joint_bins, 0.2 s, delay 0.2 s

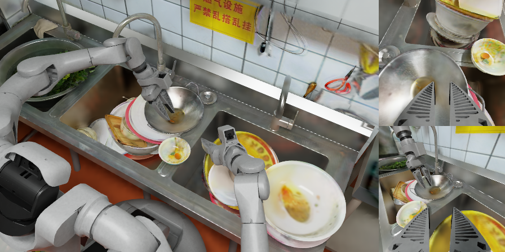R joints -77 -63 15 -130 54 -54 31, 510 -165 386, 53 62 -58, 76 -65 0, 56. L joints -5 40 79 -77 -24 37 -66, 601 77 285, 5 -45 -89, -99 -11 1, 36. Camera -174 -462 1418, 53 30 -79, 50 -86 1

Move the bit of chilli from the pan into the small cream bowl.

128 128 128 128 128 128 128 120 132 122 129 140 129 120 130 77
